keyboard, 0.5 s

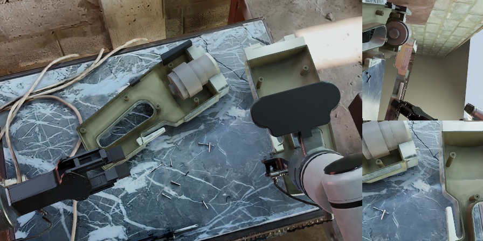R 158 728 238, 0 91 41, 96 -11 25, 32. L -83 628 194, 93 1 37, -4 -99 13, 46. Camera 790, 0 93 38, 100 0 0

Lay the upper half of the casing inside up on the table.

R> a1 f19 s1 x17
